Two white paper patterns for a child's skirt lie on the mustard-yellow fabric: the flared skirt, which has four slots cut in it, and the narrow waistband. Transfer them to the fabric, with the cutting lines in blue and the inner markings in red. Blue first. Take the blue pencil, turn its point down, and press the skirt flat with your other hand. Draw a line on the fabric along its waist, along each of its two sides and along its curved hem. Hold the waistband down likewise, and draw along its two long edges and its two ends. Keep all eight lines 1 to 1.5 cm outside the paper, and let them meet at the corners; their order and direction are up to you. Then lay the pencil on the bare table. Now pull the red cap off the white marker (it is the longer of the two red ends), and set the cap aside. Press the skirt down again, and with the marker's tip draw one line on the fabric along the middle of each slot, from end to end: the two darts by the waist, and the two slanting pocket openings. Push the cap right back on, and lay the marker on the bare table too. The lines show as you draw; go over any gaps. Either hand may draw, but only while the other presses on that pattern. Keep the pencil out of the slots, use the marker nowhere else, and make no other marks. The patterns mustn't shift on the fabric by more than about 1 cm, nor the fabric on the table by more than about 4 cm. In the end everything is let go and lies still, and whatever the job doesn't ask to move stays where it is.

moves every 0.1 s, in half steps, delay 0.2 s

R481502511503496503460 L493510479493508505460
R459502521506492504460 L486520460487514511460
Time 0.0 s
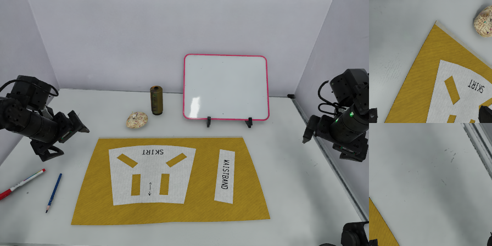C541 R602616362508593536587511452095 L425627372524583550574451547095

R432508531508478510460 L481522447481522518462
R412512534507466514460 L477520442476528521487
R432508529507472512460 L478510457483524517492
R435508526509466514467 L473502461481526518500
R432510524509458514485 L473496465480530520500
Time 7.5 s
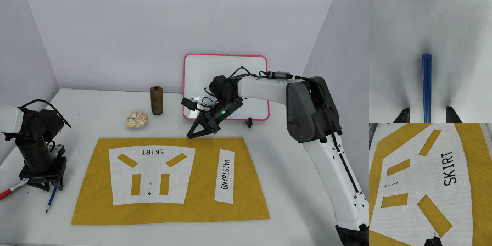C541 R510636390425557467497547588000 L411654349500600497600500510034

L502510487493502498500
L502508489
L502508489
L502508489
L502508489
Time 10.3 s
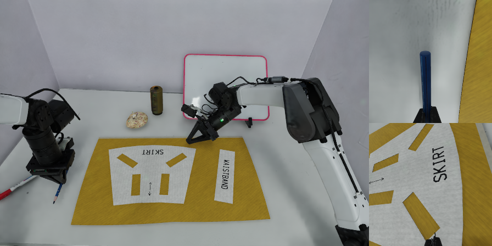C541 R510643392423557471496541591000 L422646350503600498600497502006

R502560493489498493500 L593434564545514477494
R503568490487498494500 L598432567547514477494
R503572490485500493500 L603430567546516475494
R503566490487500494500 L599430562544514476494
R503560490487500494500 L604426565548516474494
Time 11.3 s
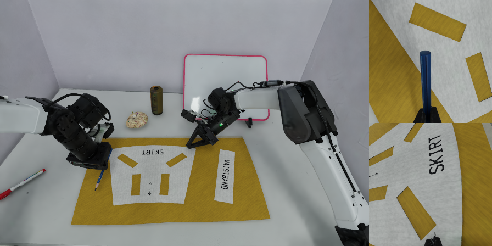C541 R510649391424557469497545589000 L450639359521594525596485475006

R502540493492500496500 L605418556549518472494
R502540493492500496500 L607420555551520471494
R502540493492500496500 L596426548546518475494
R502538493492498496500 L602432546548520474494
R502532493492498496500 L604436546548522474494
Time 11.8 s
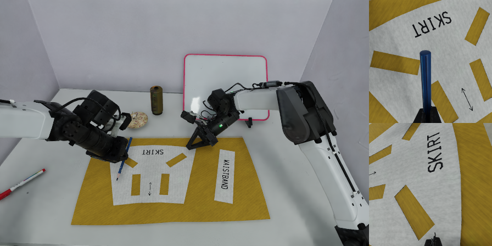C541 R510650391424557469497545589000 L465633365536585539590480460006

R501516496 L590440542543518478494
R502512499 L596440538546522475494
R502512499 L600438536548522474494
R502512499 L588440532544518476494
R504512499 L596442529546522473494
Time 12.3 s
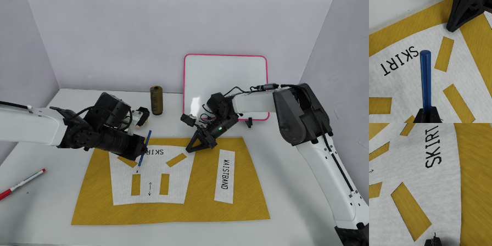C541 R510653390424556467497548588000 L479630369549573548582481446006

R504512499 L600438530549524472494
R504512499 L584438527542518474494
R502512499 L593438522546522473494
R502510499 L601430521548526468494
R502510499 L615430524554530466494
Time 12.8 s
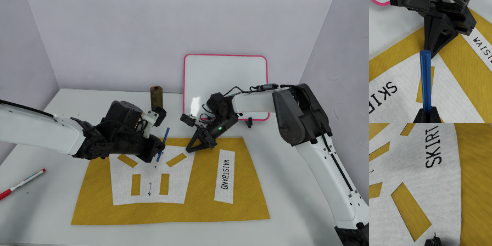C541 R510653390424556466497548588000 L491630373559561553573486434006

R502510499 L623434522553532464494
R502510499 L623434524551530465494
R502510499 L621422529550528463494
R502510499 L604408529544522463494
R502510499 L590410525537516467494
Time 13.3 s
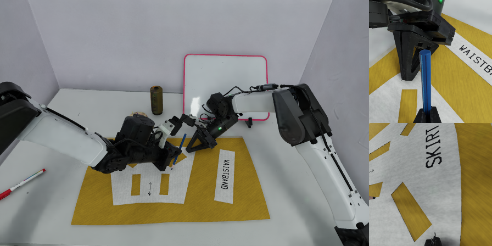C541 R510653390424556466496548588000 L505637375571549551562493422006

R502510499 L578414521532512470494
R502510499 L575420520528510473494
R502510499 L567430516525510474494
R502510499 L557430511522508477494
R502510499 L548430508520508478494
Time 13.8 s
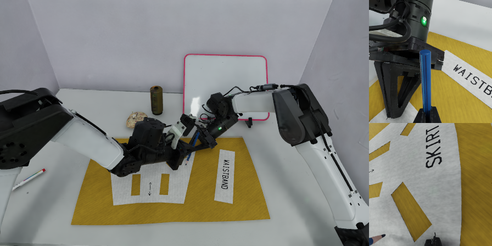C541 R510653390424556466496548588000 L514638379577538551556498417006

R502510499 L542436504516506479494
R502510499 L539442503515506482494
R502510499 L539450503513506483494
R502510499 L539456501512506485494
R502510499 L538456499512506485494
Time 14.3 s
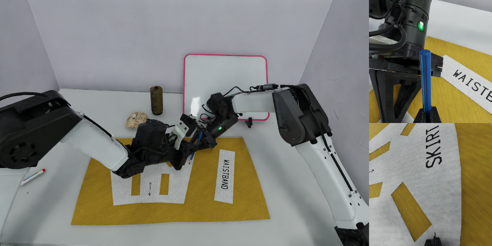C541 R510653390424556466496548588000 L517638380578535551555499417006

R502510499 L535456498510506486494
R502510499 L533456499510506488494
R502510499 L531456497509506488494
R502510499 L531456497509506488494
R502510499 L531456497509506488494
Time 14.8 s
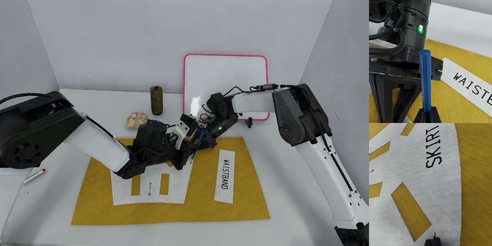C541 R510653390424556466496548588000 L518638380579533552555499416006

R502510499 L529458498509504488494
R502510499 L522460501507502489494
R502510499 L511468502505500492494
R502510499 L504476505504500494494
R502510499 L499484504
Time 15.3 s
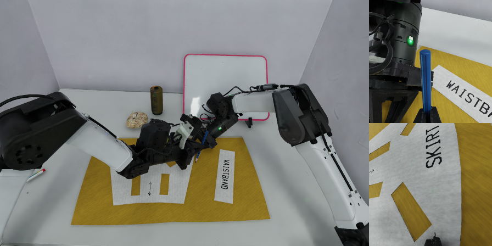C541 R510653390424556466496548588000 L521635379581530550553500415006

R502510499 L499486504
R502510499 L498488505
R502510499 L498490505
R502510499 L497492503
R502510499 L499492503
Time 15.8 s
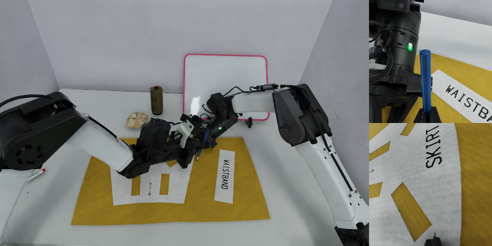C541 R510653390424556466496548588000 L522634379582528550552500415006

R502510499 L500492500
R502510499 L500492500
R502510499 L500492500
R502510499 L500492500
R502510499 L500492500
R502510499 L500494500
R502510499 L500494500
R502510499 L500494500
R502510499 L500494500
R502510499 L489512504498496501494
R502510499 L477532506496494501494
R502510499 L477548502495494504494
R502510499 L478562497494496506494
R502510499 L475582494489496510494
R502510499 L471602491485496516494
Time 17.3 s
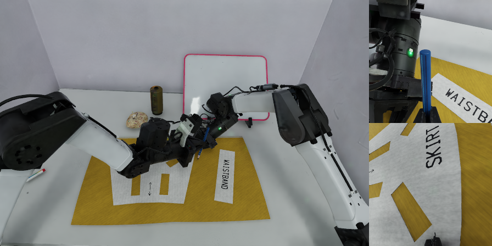C541 R510653390424556466496548588000 L522632379582525551552500415006

R502510499 L474592475483498517494
R502510499 L478578457483500517494
R504510499 L476572445483498517494
R502510499 L475560441484496514494
R502510499 L475542430488496513494
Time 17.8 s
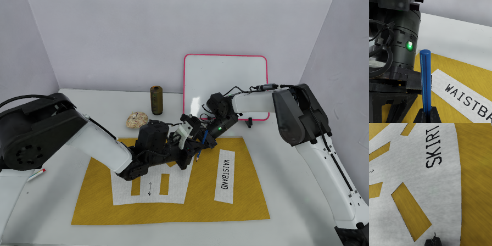C541 R510653390424556466496548588000 L521635378582528550552500415006

R504510499 L474530427491494510494
R502510499 L470528424493494509494
R502510499 L468528422495494508494
R502510499 L470530422495496508494
R502510499 L470528422495500508494
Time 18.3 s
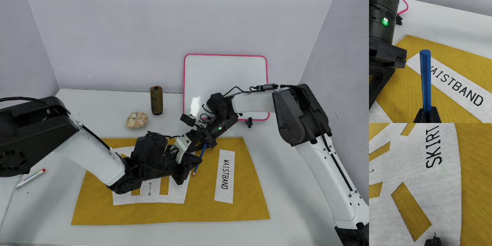C541 R510653390424556466496548588000 L519638363581534547551498414006

R502510499 L470526422496504506494
R502510499 L469526420496508506494
R504510499 L470528417496512508494
R504510499 L473526414496514508494
R504510499 L474526422496514508494
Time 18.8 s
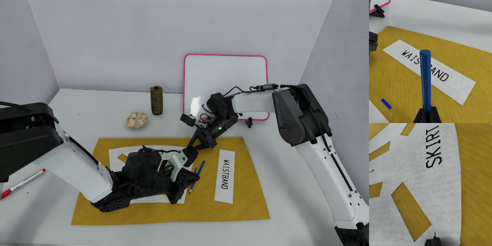C541 R510653390424556466496548588000 L516638350583536542546499411006

R504510499 L473528431496514508494
R504510499 L475530447496510508494
R504510499 L476532458496508508494
R504510499 L465532485499500509494
R504510499 L453534511500494511494
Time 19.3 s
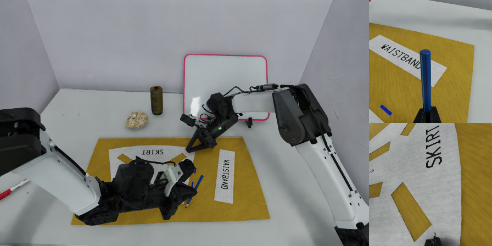C541 R510653390424556466496548588000 L514638338586536536539498408006

R504510499 L440532517500492511494
R504510499 L434528517502494510494
R504510499 L421530511499496509494
R504510499 L415530501499500509494
R504510499 L413530493497506510494
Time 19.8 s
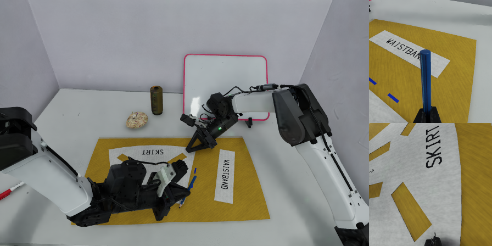C541 R510653390424556466496548588000 L509638339585537537540499409006

R504510499 L411530488495510510494
R504510499 L408536482494512513494
R504510499 L406548474489514517494
R504510499 L406554468488514519494
R504510499 L404558464486514520494
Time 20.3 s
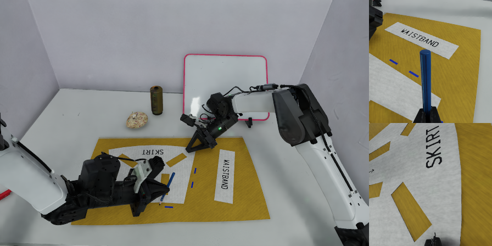C541 R510653390424556466496548588000 L493637340585538536539499408006

R504510499 L407558461486516520494
R504510499 L411558460483518519494
R504510499 L419558457483518517494
R504510499 L424558453483520517494
R504510499 L428558447481520518494
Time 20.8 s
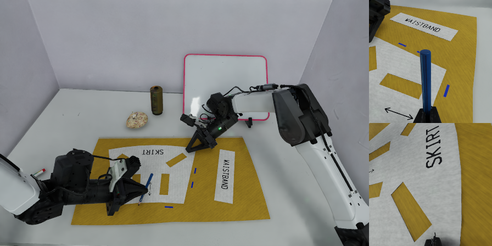C541 R510653390424556466496548588000 L480637340586540532535500406006

R504510499 L428556447480520516494
R504510499 L430554447480518516494
R504510499 L429556445479516514495
R504510499 L434558445479514514495
R504510499 L436556446479514512495
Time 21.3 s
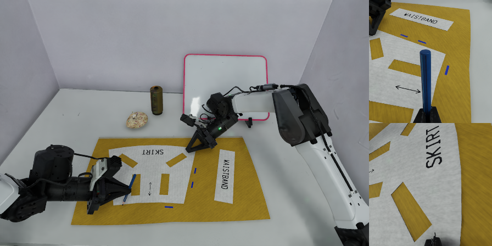C541 R510653390424556466496548588000 L470637338587541526529500404006

R504510499 L447550453479512512494
R504510499 L457546456480510509494
R504510499 L471538460483510506494
R504510499 L481532466486508503495
R504510499 L481506466485506499495
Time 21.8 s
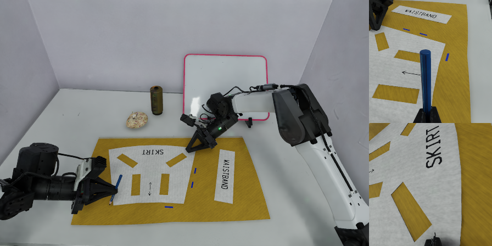C541 R510653390424556466496548588000 L462636338588540525526503403006

R504510499 L479480465485506493494
R504510499 L479474465485504493494
R491480505499506504500 L491482476485506495495
R479450512498510513500 L507500483480508499495
R473418514497512516500 L507500489475506502495
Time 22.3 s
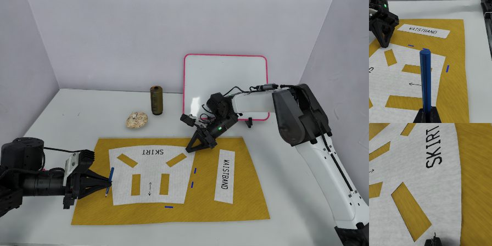C541 R510653390424556466496548588000 L460625336591531526524510403006

R470388517500512519500 L505486490476506504495
R476390515504508518500 L499498485477504506495
R481392513507506519500 L498514482477504506495
R486394514509504520500 L496540478473504508495
R488394513509502520500 L497550480471504508495
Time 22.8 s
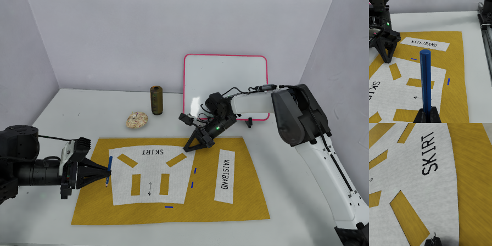C541 R508653391423555467501552585000 L461617338592529525523511403006

R488394513509502520500 L498546482475502507495
R488396513509502520500 L498544484475502507495
R488398513509500520500 L499538485479502506495
R491412510509500518500 L498528488484502504495
R493436505505498515500 L497516492490502502495
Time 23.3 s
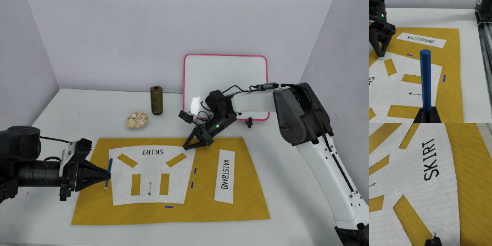C541 R507649392422554469502551586000 L461620337592532523522505403006

R497464503502500510500 L498508494
R500488500 L499506496
L499504498
R502508499 L499502498
R502508499
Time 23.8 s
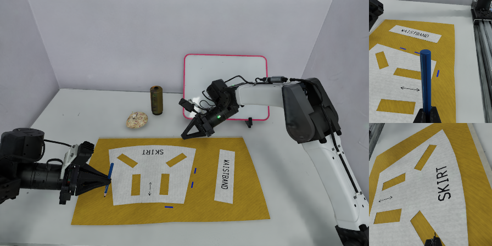C541 R505638392418549471497548588000 L461622335592535520521499402006

R502508499
R502508499
R502508499
R502506499
R500506500
R500504500
R500504500
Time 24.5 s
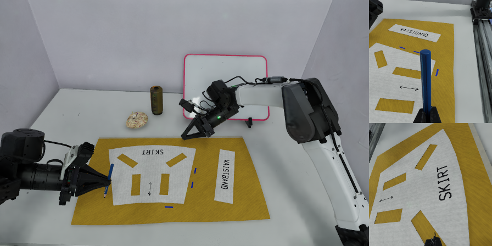C541 R505639392418549470497549587000 L461623335592535519521499402006

R501504502
R521506499509498497500
R543510495518498496500
R567506484526498491500
R586492486538498488500
R578476498543500489500
R578472498548498487500
R578482493550498484500
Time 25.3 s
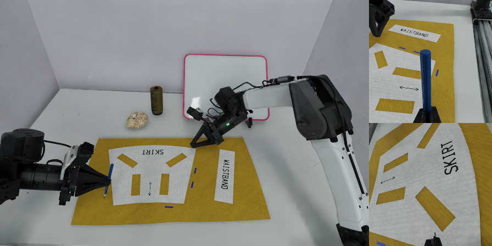C541 R515642387420553472499546589000 L461623335592535519521499402006

R574496488544498482500
R579498489546498479500
R583496494548500479500
R575498494544500480500
R581496494545506477500 L513492519504494499495
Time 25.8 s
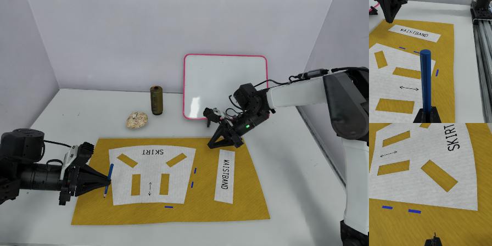C541 R529638382425564484501526597000 L461623335592535519521499402006

R583496495549510476500 L528486537508488497495
R571500498541510477500 L530484542508488497495
R538498482544510476500 L542486551508486497495
R504498471547510472500 L550478561509482495495
R497506469538510476500 L546472558511484494495
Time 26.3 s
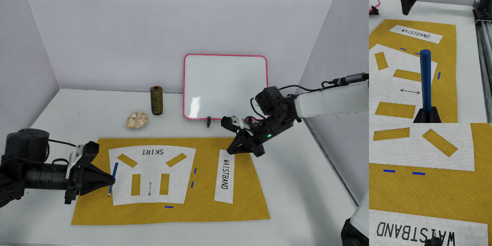C541 R543636376432573504507502600000 L463624337591535521523498403006

R466500472537508478500 L553464566512484493495
R449496493539512479500 L557458571514482493495
R447504494537514480500 L560460568512484493495
R437504484539512478500 L565464568510482492495
R438498493542516481500 L566466570510480492495
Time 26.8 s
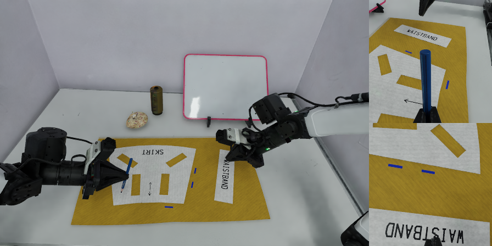C541 R538636365440578517505483598000 L471625342590536524527497404006

R445494501540516481500 L563466569512480491495
R442494498543516483500 L567466569512480491495
R442496498543516483500 L567466569512480491495
R442498499541516483500 L565464568511480490495
R433502497539514484500 L567466567511482490495
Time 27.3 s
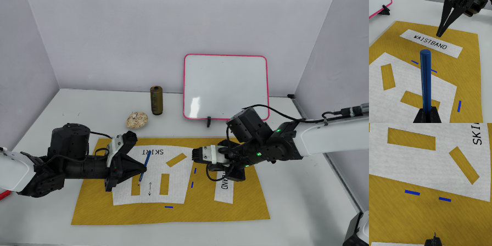C541 R525636357447579530500464593000 L482626349588537529533497406006

R428498500540514486500 L564468566511480490495
R418488502542512491500 L566470565511482490495
R412488498539510497500 L571470566511480490495
R412494498533510499500 L571470566509480490495
R417498500530510500500 L568470565509480490495
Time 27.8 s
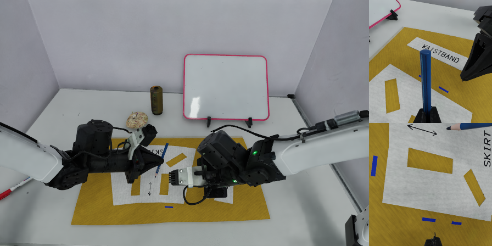C541 R513639348455578542493449586000 L492627357587536535539498408006

R436512506523510500500 L573470567511480490495
R457524509519510500500 L578474570511480490495
R474522516515512501500 L566474559509482490495
R483524517514510497500 L568476558509484490495
R485522518512510498500 L565478555509484490495
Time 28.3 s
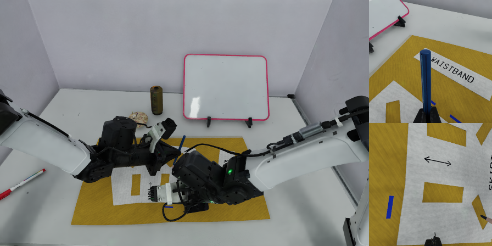C541 R503644344457576548489443581000 L504628365584534542545498411006

R487514517512508498500 L559478551509486490495
R489518517511508496500 L554486544509486490495
R490516514511508496500 L548488538507488491495
R488516515511508496500 L546484539509488490495
R490518514509508497500 L544482535509490490495
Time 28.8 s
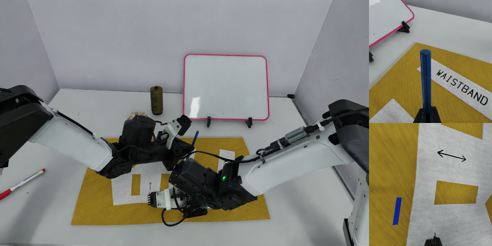C541 R503650344461578549487443581000 L514630372582533546549499413006

R490514514509508497500 L539480531509492490495
R488512515510506498500 L535480528511492490495
R488508515510506498500 L531478527510492488495
R488508515510506498500 L525480523509494490495
R490512514509506497500 L522482520507494491495
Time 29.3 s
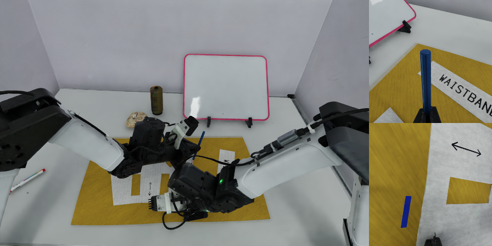C541 R504653343463579548486444582000 L518633375582533548551499414006

R492514513509506497500 L521482518507494491495
R494516513509506495500 L521482518509494490495
R494516513509506495500 L519480519509494490495
R496516512509506495500 L519474519509494490495
R496516512509506495500 L519468517509494490495
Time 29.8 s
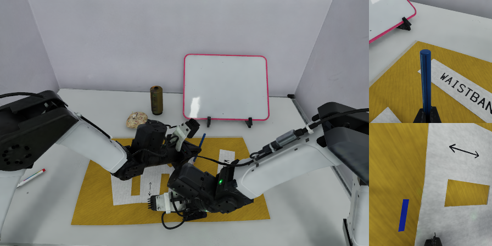C541 R503653344462579549487443581000 L519636375581533548551499414006

R495516510508506493500 L519466517509494490495
R497516510508506493500 L519466517509494490495
R499516509506504494500 L519466517509494490495
R507516502502502495500 L518470515509496490495
R510516498 L510482509506496494495
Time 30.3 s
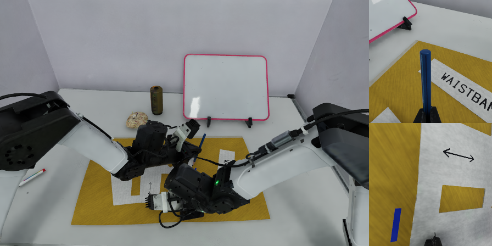C541 R502653345463577552488440579000 L519635376581532549552499414006

R510516498498500494500 L504496505
R512516498498500494500 L499504503
R511514496496500495500 L500504500
R511514496495500493500
R511514496495500493500
